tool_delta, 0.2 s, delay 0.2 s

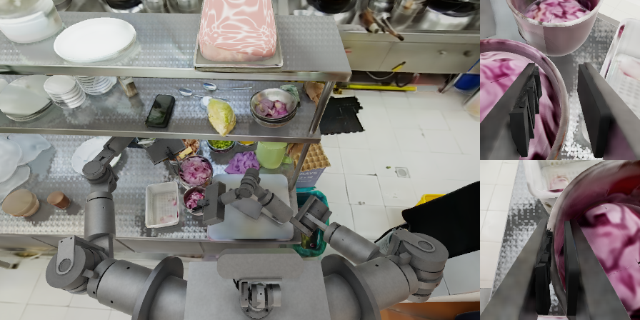R -199 1055 417, -74 67 1, 1 0 100, 7. L -289 1014 594, 44 64 -63, -81 -1 -58, 23. Camera 1184, 0 84 55, 100 0 0

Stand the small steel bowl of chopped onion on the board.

R452531437477500521493 L500500500500500500499
